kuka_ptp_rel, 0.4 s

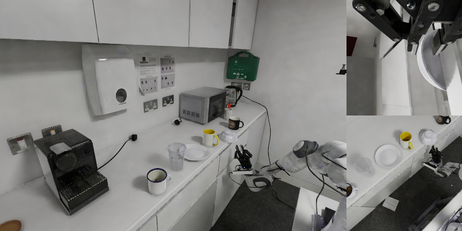R joints -71 100 31 -72 99 58 -87, 548 -344 -37, 45 4 89, 89 5 -45, 28. Camera 228 773 601, 61 -71 -35, -76 -65 0

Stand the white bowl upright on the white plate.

PTP_REL {A1 0.67, A2 -0.28, A3 -0.77, A4 0.09, A5 1.07, A6 -0.59, A7 0.15}
GRIP(28.6)
